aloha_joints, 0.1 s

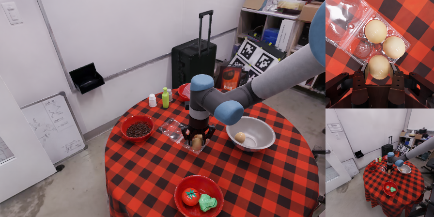R joints -189 -48 100 -142 -90 30, 641 29 65, 0 0 -100, -63 -77 0, 40. Camera 266 503 712, 61 -49 -62, -65 -76 -4
[-3.307, -0.831, 1.741, -2.480, -1.571, 0.522, 0.47]

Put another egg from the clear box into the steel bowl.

[-3.351, -0.996, 1.788, -2.363, -1.571, 0.469, 0.00]
